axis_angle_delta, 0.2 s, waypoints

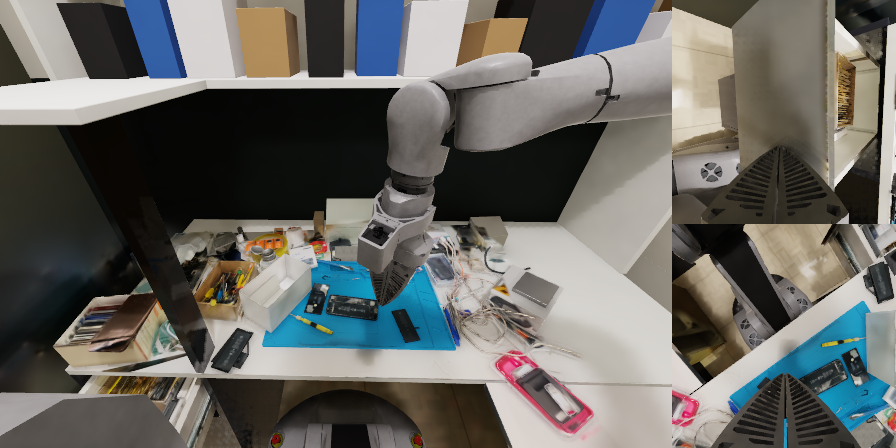R 124 -59 434, 5 5 -100, 60 80 7, 0. L -112 439 143, 71 -3 -71, 71 -3 71, 0. Base. Camera -231 26 831, 84 1 -54, 1 -100 -1

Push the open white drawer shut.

right position: 0.0 0.0 0.0; rotation: 0.16 -0.56 0.81 0.1
left rotation: -0.61 0.42 -0.67 0.1
base: 1.0 0.1 0.0
